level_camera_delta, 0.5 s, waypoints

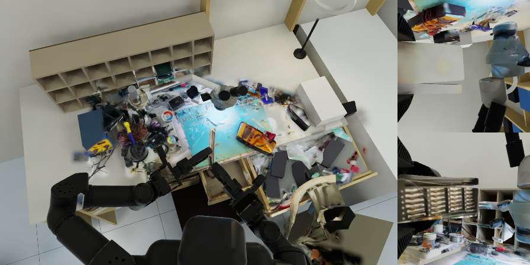R 69 1059 335, -65 -15 74, -3 98 18, 80. L 62 1050 387, 84 -5 54, 5 -98 -17, 70. Camera 1222, 1 91 41, 100 -2 0

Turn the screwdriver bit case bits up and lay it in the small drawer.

R497501503500500500496 L500500500500500500459
